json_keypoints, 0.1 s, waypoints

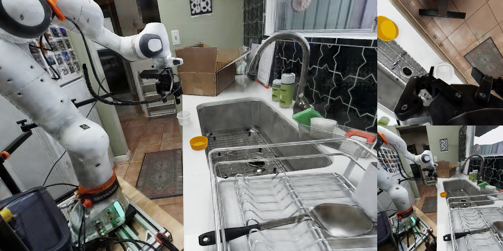R 433 53 378, 1 -5 -100, -4 100 -5, 88. Camera -129 -634 676, 62 65 -44, 67 -73 -13
{"arm": {"points": [431.7, 59.5, 497.6, 435.6, -0.5, 380.5, 431.2, 107.4, 375.0]}}

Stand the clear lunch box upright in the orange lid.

{"arm": {"points": [463.8, 48.4, 481.1, 467.1, -7.9, 362.1, 461.7, 100.1, 360.1]}}
